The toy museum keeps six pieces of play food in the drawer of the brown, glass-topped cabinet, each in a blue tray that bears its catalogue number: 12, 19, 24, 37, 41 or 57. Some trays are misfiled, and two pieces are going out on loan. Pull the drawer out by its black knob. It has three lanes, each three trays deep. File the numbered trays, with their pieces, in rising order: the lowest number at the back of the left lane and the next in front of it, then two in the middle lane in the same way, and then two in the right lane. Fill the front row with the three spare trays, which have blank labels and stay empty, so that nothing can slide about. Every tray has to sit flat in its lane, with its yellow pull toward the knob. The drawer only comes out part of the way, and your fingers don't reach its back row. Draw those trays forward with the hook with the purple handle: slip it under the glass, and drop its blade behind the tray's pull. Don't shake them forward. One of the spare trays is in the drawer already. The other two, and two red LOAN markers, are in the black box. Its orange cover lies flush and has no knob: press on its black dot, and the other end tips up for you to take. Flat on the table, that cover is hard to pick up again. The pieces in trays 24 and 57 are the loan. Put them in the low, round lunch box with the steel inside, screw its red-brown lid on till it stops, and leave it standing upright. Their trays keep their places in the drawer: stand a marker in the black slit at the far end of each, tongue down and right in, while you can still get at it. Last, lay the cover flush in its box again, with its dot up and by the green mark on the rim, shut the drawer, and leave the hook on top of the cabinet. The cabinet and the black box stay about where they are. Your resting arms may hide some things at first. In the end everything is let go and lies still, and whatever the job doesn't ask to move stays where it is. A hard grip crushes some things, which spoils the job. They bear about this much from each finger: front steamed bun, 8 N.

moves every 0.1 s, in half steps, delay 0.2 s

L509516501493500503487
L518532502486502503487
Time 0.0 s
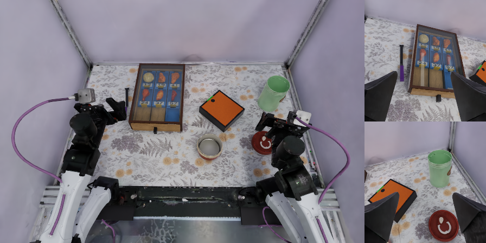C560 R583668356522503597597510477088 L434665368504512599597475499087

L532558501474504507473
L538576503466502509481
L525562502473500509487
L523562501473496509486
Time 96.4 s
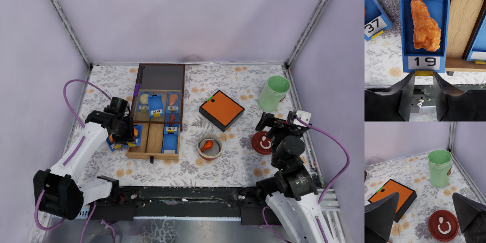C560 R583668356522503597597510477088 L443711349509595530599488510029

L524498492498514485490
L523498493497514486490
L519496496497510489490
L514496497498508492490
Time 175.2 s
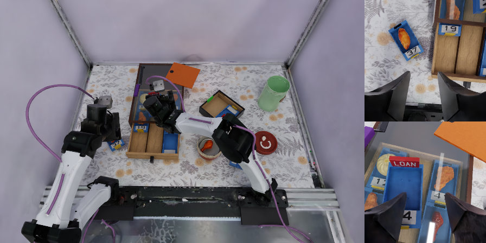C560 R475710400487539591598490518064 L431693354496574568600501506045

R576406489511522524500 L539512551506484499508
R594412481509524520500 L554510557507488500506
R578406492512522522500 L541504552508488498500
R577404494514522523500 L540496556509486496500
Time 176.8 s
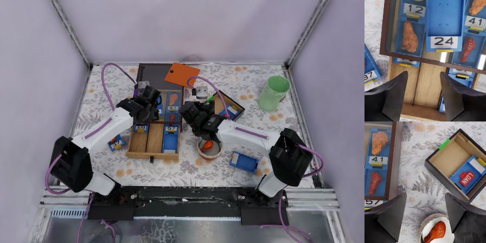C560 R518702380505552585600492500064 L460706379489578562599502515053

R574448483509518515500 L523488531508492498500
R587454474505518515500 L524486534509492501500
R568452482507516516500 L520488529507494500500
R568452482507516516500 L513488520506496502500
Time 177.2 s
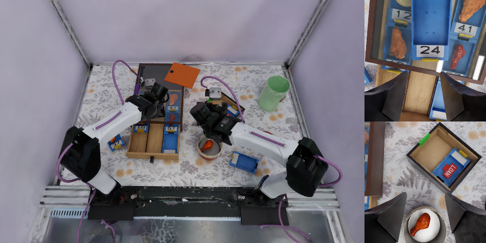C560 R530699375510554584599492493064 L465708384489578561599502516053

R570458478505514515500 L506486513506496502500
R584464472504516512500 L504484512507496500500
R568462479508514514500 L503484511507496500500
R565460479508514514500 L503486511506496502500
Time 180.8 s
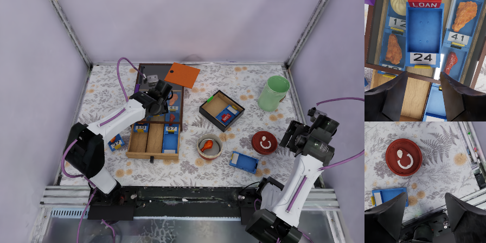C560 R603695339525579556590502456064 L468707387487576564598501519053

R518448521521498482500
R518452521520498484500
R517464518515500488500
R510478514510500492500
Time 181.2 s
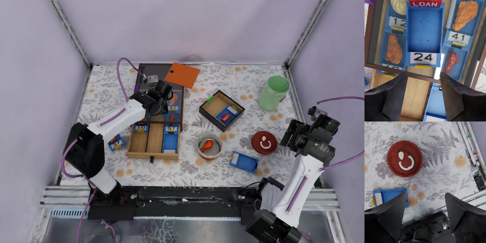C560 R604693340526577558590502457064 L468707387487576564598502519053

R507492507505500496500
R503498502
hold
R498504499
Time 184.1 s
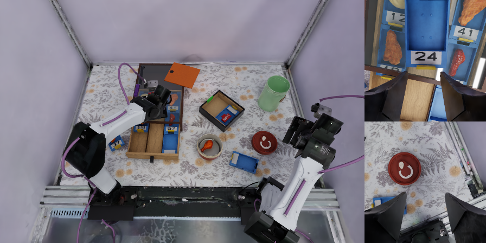C560 R606689342530572563591500458064 L466714385488577562599503516053

L507502516
L505502515
L505502515
L503502514
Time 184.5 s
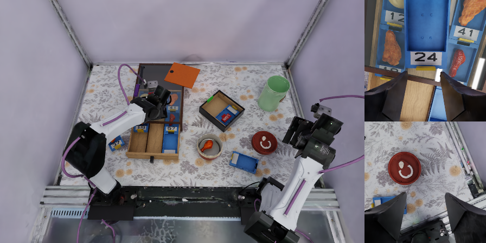C560 R606689342530572563591500458064 L466714386488577563599502516053

L504504512
L502504508
L501506506
L501506503
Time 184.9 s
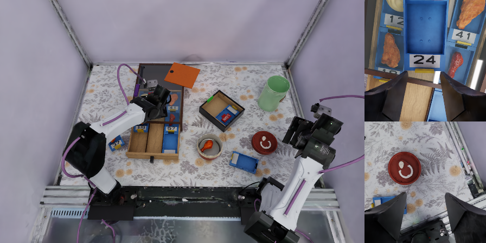C560 R606689342530572563591500458064 L467714387489576564599500517053

L500504500
hold
hold
hold
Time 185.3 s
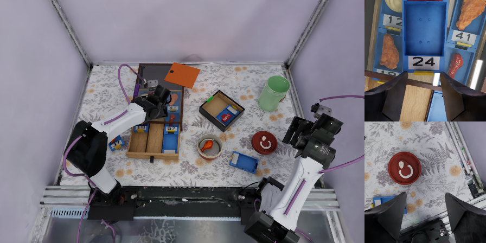C560 R606689342530572563591500458064 L467715387489576564599501517053

L500498500501502503460
L500498500501500503460
L500498500500500500460
L500500500500500500472
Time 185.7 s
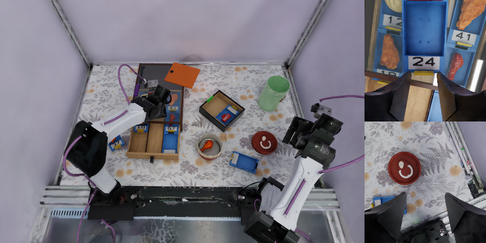C560 R606689342530572563591500458064 L467715387489576564599501516036

L500500500500500500472
L500500500500500500472
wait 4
L500480500
L500460500
L498424492
L498388485501502498490
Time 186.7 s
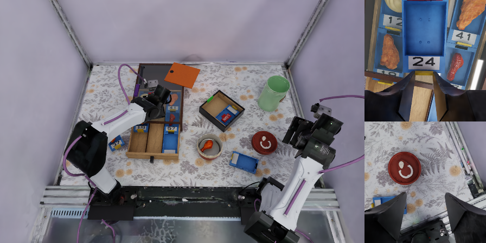C560 R606689342530572563591500458064 L467715387489576564599501516029

L487372449498504492490
L476370411496506488490
L471394389491508485490
L472420388489510484490
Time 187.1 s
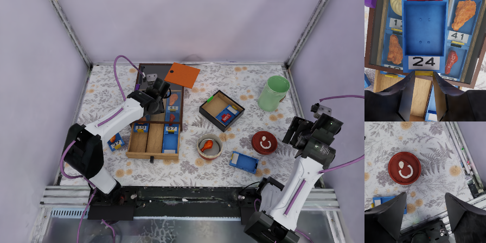C560 R606689342530572563591500458064 L466703385490577563599500516029

L480446393485510483490
L489470420487508487490
L492488415484508485490
L492502408481510481490
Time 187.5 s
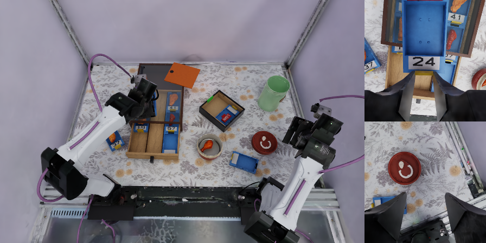C560 R606689342530572563591500458064 L462690372498579562599493511029

L493508391479512477490
L494502411484510480490
L505524428484508480490
L516554441482510479490
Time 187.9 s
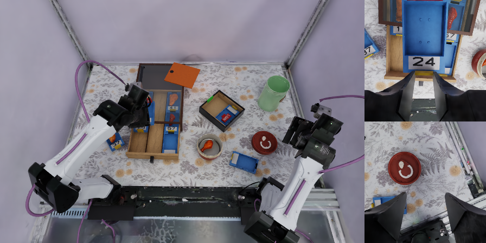C560 R606689342530572563591500458064 L460689360507582556599487507029

L520580439478510479490
L527574458482508479490
L531554481490506482490
L533540497493504484490
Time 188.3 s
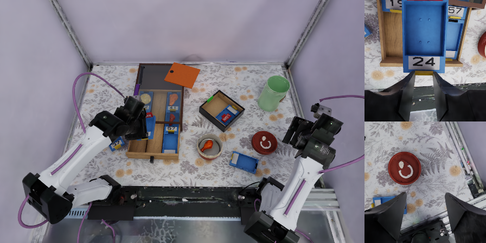C560 R606689342530572563591500458064 L459699349514588546598483504029

L529536502494502487490
L527532503495500490490
L522522502496500491490
L518516502497500493490
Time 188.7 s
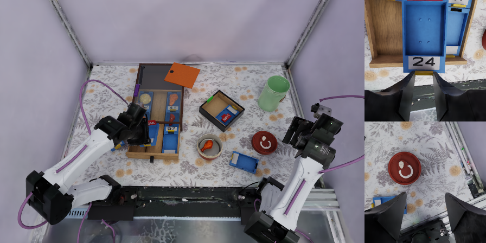C560 R606689342530572563591500458064 L461707347517590540598480503029

L515514502496500495490
L513518501494498498490
L513522499491498499490
L511520497491498499490
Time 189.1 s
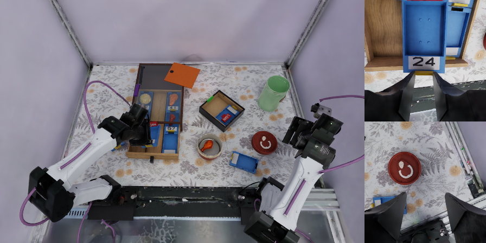C560 R606689342530572563591500458064 L462709348518591539598479503029

L511520497491498499490
L509514496495500497490
L509508496
L509502496
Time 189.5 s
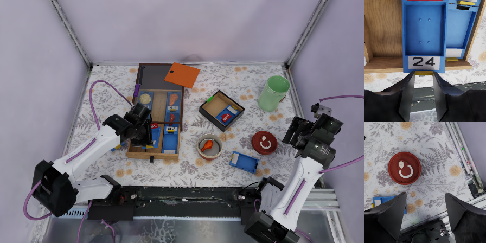C560 R606689342530572563591500458064 L462713348515593535598482504029

L509500496
L508500498
L507500497
L507500497
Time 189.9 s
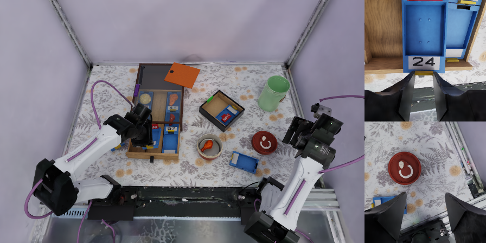C560 R606689342530572563591500458064 L462713348516593534598482504029

L504498498
hold
hold
hold
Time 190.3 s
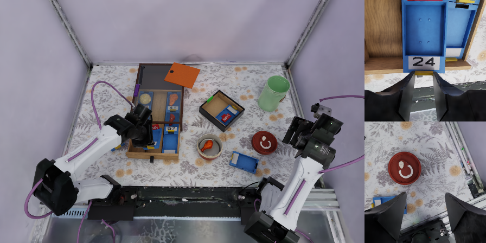C560 R606689342530572563591500458064 L463714347517593533598480505029

hold
hold
hold
hold
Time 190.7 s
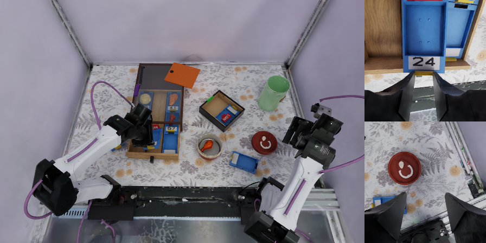C560 R606689342530572563591500458064 L463713347517592534598480505029

hold
L500510500495500504506
L501518498491500506500
L499526497487502509500
L500530496486502510500
L501522498490502508500
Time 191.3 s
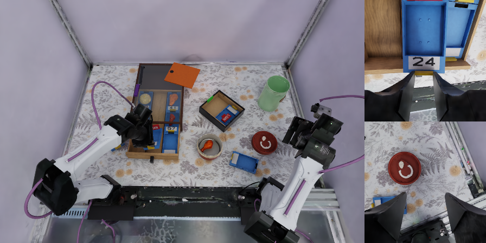C560 R606689342530572563591500458064 L464714347517593533598481505030

L501512498494502506500
L495506504
L490504505
L485504509
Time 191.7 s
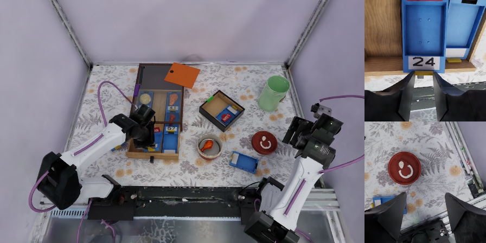C560 R606689342530572563591500458064 L464717347514595529599484505030

L480504509
L483504508
L488504504
L492512509502502508500
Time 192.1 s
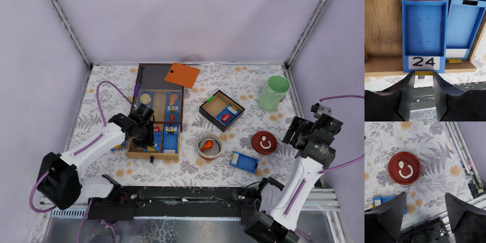C560 R606689342530572563591500458064 L463717347515595528598483505030

L495518516507504511500
L498524525511506516500
L499530532513506520500
L499526542511508521500
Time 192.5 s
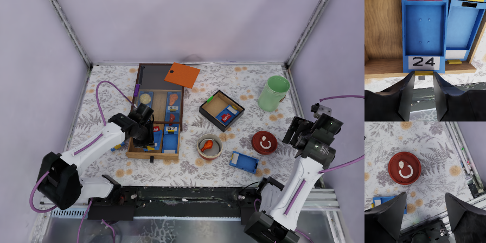C560 R606689342530572563591500458064 L463717348515594529599483504030

L496522547510506518500
L495514546507506516500
L497506546508506514500
L498500544507504511500
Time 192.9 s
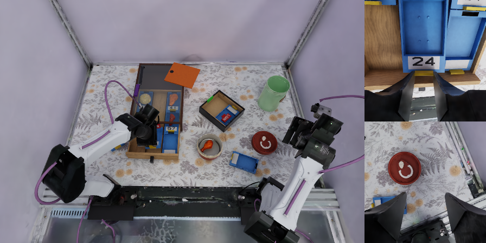C560 R606689342530572563591500458064 L464722351510594532599489500030

L499500542507504511500
L500498538506504509500
L499500528506504509500
L498502518505502508500
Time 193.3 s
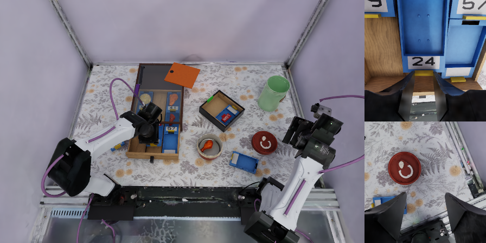C560 R606689342530572563591500458064 L465723354507594532600493498030

L499504513502502508500
L496504514502500508500
L494504513502500508500
L495502511503500507500
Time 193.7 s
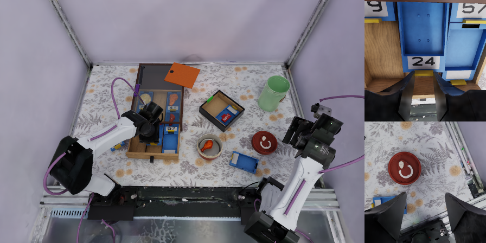C560 R606689342530572563591500458064 L465724355506594532600494497030

L495502511503500507500
L495502511503500507500
L495502511503500507500
L495500511
L496498510
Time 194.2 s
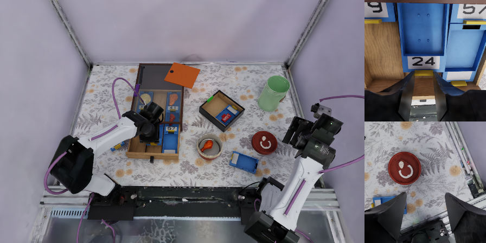C560 R606689342530572563591500458064 L465724356505594533600495497030

L497496508
L497496505
L498496503
L497496501
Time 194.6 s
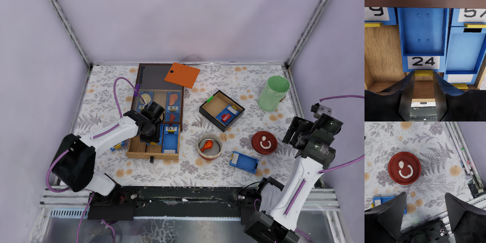C560 R606689342530572563591500458064 L465725357504594533600497497030

L497496501
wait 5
L499508494498500503514
L501518491
L502526482496500507514
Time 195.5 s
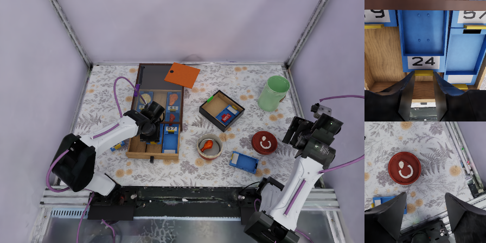C560 R606689342530572563591500458064 L465724357503594534600498497031

L504534474492500505500
L503540454490500505500
L498542440489496503500
L496546443489496503500
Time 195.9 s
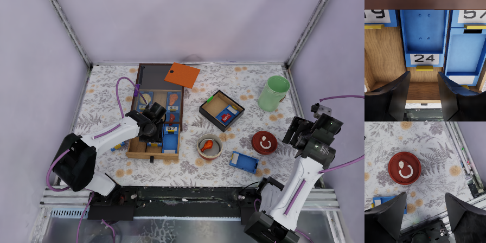C560 R606689342530572563591500458064 L465725357501594535600501496045

L496542457491494499500
L499528478496494495464
L501520487499496494464
L501516487498496496475
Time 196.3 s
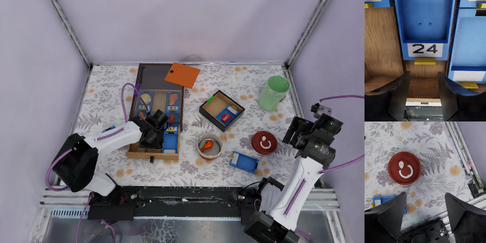C560 R606689342530572563591500458064 L464729351498595531600504495040

L501514487
L501514487
L501514487
L501512487
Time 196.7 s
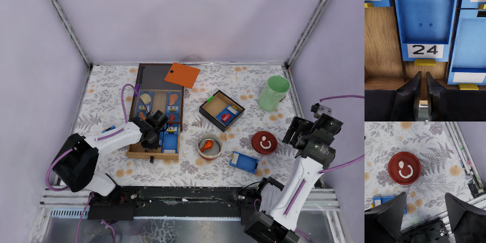C560 R606689342530572563591500458064 L464730351498595532600503497009

L502506501502500497500
L505496515508500495500
L506490532513500494500
L505488541517500496500
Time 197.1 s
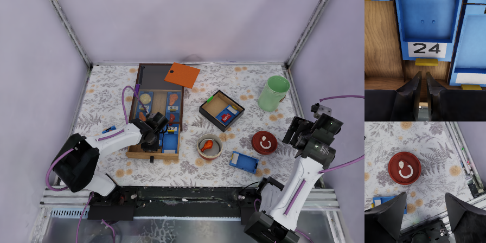C560 R606689342530572563591500458064 L464732350498595531600503498009

L502490560520502498500
L498490574522502502500
L495492568519502503500
L498494570517502503500
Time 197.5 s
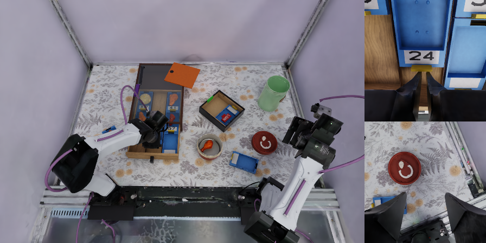C560 R606689342530572563591500458064 L466731354501593537600500498009

L504494569517502503500
L505492571518502502500
L505490567516502501500
L505488555513504501500
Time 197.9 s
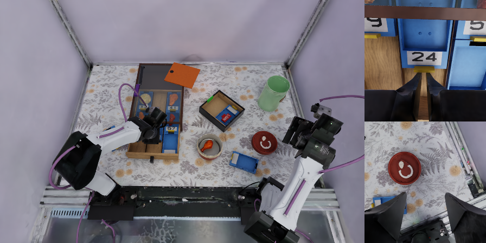C560 R606689342530572563591500458064 L465731360500591542600501498009

L506488551513504501500
L505492548511504502500
L503494547511502502500
L502496549511502502500
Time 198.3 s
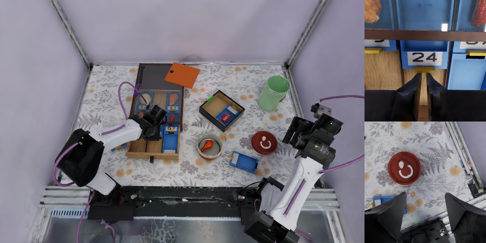C560 R606689342530572563591500458064 L465731364501589546600500498009

L504494550511502502500
L503494547511502502500
L504492543509502501500
L504490535509502501500
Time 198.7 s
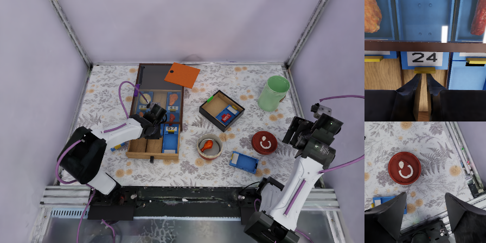C560 R606689342530572563591500458064 L465732367500588547600501498009

L504490531507500500500
L502490530506500502500
L502490527506500502500
L501492524
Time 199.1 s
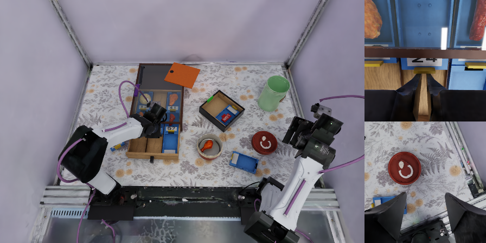C560 R606689342530572563591500458064 L465732369501587549600501497009

L500494514
L500498507
hold
hold
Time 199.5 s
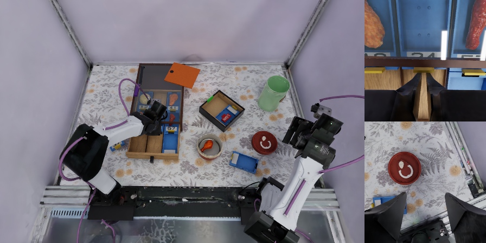C560 R606689342530572563591500458064 L466731372500586551600501497009

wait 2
L500482493
L500462488
L493432477500498500505
L485406464500496500505
L464418456500488500523
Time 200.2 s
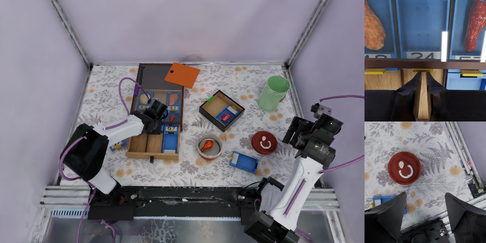C560 R606689342530572563591500458064 L466729373500586551600501497009

L444446453499480502520
L422486448498472503533
L404508446497464505520
L390520442497460505516
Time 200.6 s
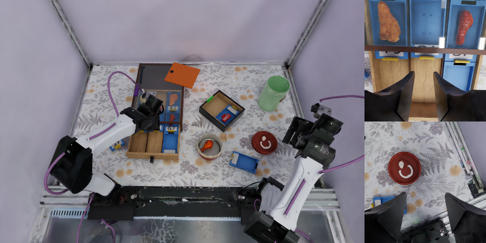C560 R606689342530572563591500458064 L463716371500582557600499501034

L391518443498458506500
L402514450500462504500
L404522449501462506500
L403530448501460506500
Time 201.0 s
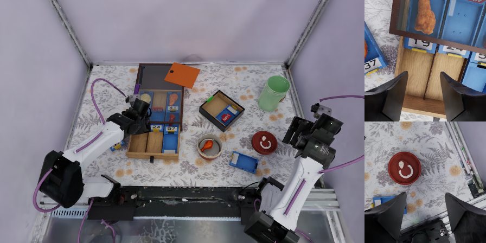C560 R606689342530572563591500458064 L449715367489581558598499519053

L407534449500462504500
L415540456500464504500
L427542461500470504500
L441546465500474504500
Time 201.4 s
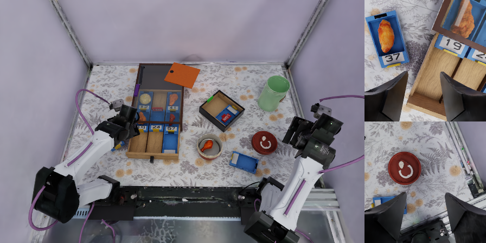C560 R606689342530572563591500458064 L435716363477578558593500537053

L453540473502480501500
L463532479504482500500
L475524484504488500500
L481524486503490499500
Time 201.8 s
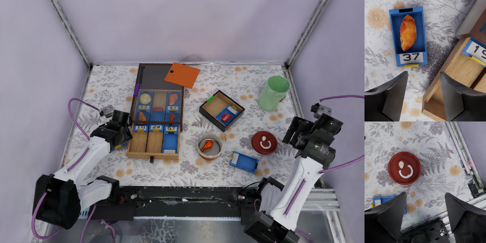C560 R606689342530572563591500458064 L426721359468578554588502548053

L484524485503492499500
L482528484500490500500
L483528482500492500500
L483526482500492500500
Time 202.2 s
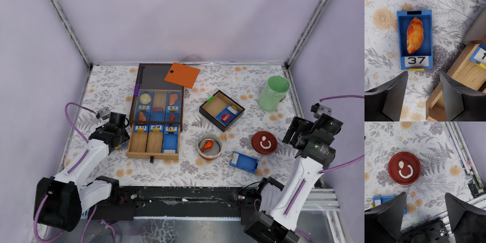C560 R606689342530572563591500458064 L423723359465576555585501552053

L481528481500492500500
L486524482499494502500
L492520483
L497516486
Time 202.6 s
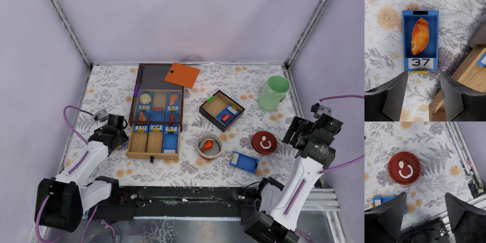C560 R606689342530572563591500458064 L421725358464576554583501555053

L498518485
L497518482
L497518482
L498516485
